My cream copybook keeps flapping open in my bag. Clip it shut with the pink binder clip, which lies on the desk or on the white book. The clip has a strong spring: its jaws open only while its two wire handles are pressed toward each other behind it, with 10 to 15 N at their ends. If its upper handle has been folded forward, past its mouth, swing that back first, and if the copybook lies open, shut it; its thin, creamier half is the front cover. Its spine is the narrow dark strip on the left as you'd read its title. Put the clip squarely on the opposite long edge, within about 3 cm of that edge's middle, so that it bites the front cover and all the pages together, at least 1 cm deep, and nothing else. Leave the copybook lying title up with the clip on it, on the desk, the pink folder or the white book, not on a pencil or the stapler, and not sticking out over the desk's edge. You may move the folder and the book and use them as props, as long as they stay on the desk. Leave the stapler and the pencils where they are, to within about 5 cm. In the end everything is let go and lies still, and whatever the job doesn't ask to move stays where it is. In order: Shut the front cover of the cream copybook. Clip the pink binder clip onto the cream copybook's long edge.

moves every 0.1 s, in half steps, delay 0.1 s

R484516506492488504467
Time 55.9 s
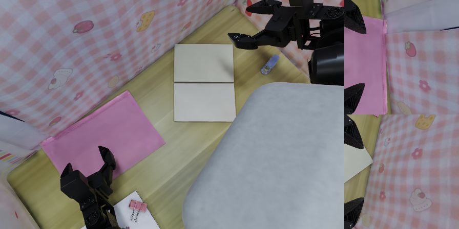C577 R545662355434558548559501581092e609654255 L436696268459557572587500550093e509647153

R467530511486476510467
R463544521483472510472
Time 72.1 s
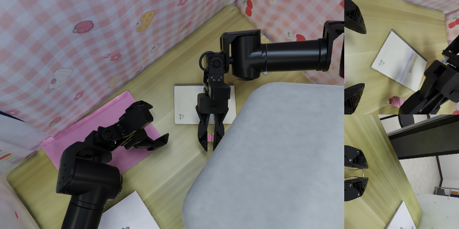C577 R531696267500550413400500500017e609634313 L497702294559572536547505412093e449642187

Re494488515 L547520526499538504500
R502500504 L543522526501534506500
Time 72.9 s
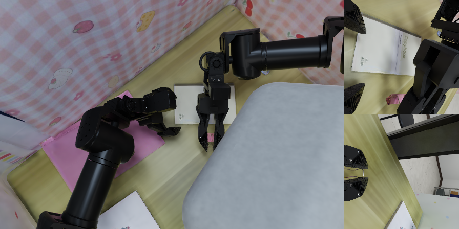C577 R532696267500550413400500500017e609632315 L511708300564576513512507401093e452642208

Re495492511 L510504510500510500500
Re495492511 L509504509502508501500
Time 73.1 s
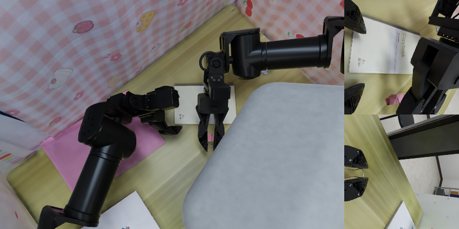C577 R531696267500550413400500500017e609632315 L513709301564576510508506401093e453642211

L507504507502506501500
L508502506500506500500
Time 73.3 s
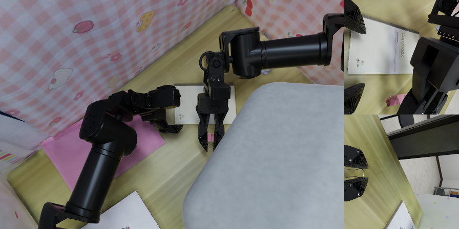C577 R531695267500550413400500500017e609631316 L514710301564576509505507400093e454642213

L508504506499506502500
L507502507502506501500
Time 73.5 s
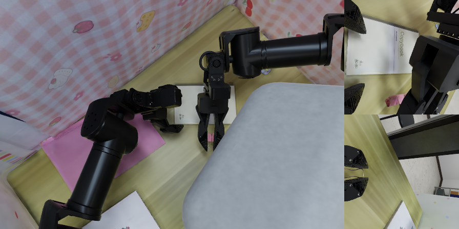C577 R532696267500550413400500500017e609631316 L514710301564576507503507400093e454642214

L504500505
L496500502
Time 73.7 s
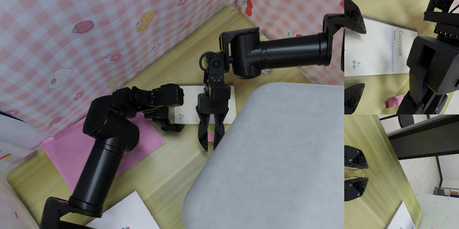C577 R532696267500550413400500500017e609631316 L515710302564576506501507400093e455642215

L498498503
L498498503
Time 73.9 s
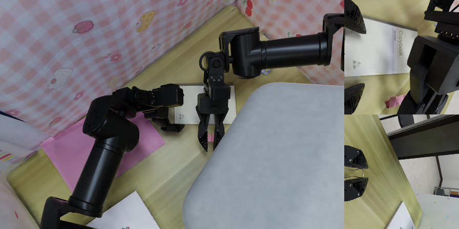C577 R532696267500550413400500500017e609631316 L515711302564576506501507400093e455642215

hold
hold
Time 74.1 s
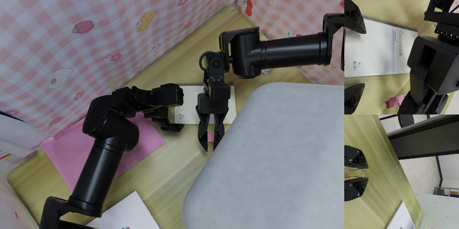C577 R532696267500550413400500500017e608631316 L515710302564576506501507400093e455642216

hold
R500520514 L503518502
R497538528500502500490 L508536503500504500500
R498548530 L510542500
